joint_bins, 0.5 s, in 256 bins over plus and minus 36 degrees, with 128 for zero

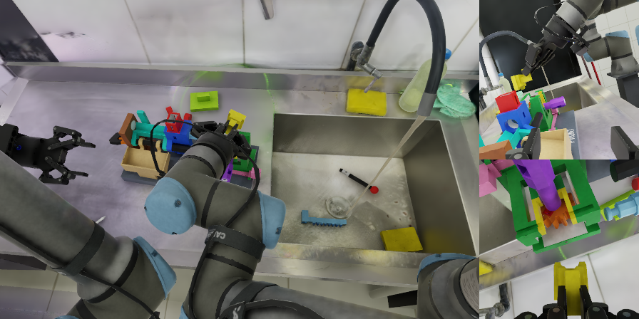R joints -13 -101 -120 -46 32 -79, 459 87 454, 83 -14 -54, 30 93 22, 15. L joints -32 -125 -97 -135 61 194, 383 425 403, -7 -100 -2, -96 7 -27, 67. Camera 73 10 1020, 47 8 -88, 9 -100 -4

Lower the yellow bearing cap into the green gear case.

142 129 116 130 119 102 1 128 128 128 128 128 128 194
